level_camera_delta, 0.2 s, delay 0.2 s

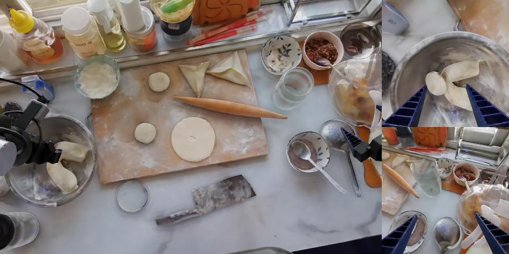R 407 836 212, -41 59 70, 86 -1 52, 103. L -368 921 163, 11 96 24, 91 0 -40, 69. Camera 1013, 0 97 22, 100 0 0

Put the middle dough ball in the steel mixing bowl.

L558480511504496499501
